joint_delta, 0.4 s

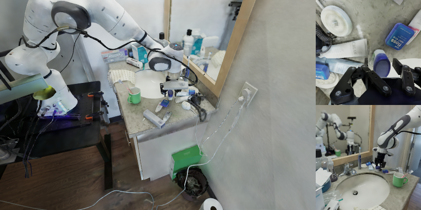R joints -25 40 16 -99 -5 138 -87, 659 -106 30, 2 12 -99, -98 21 0, 63. Camera 378 -809 658, 20 70 -69, 96 -26 1

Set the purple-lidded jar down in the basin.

R504503497503496501504501
